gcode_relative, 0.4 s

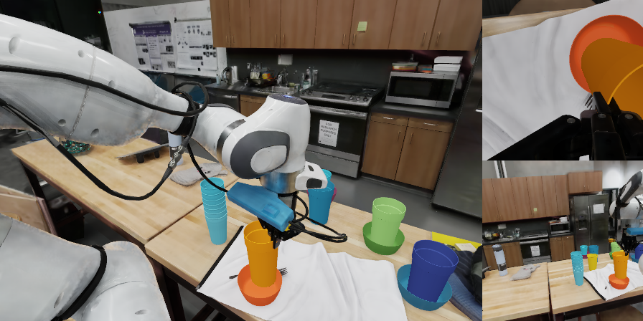R 325 -91 205, 0 7 -100, 23 97 7, 3. Camera -131 -300 660, 76 48 -43, 51 -86 -5

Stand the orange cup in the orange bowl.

G91 G1 X-1.4 Y0.7 Z-5.0 A-0.2 B0.2 C-0.1 S0.4
